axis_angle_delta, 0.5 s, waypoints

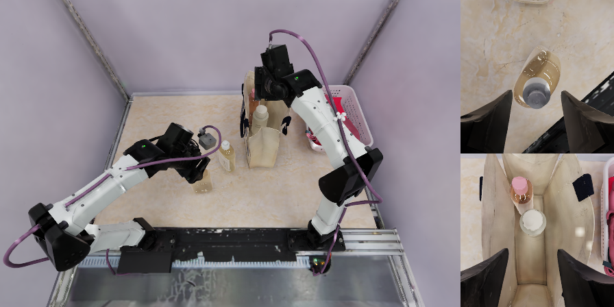R 447 -141 312, 79 0 -61, 0 -100 0, 61. L 212 122 179, 34 -39 -85, -74 -67 1, 56. Camera -111 -22 854, 50 3 -86, 0 -100 -3

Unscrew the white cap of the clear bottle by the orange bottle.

right position: -1.7 1.3 0.8; rotation: 0.37 -0.69 0.62 5.6; gripper: 8.5
left position: 0.0 0.0 0.0; rotation: 0.77 -0.01 -0.63 0.9; gripper: 1.4
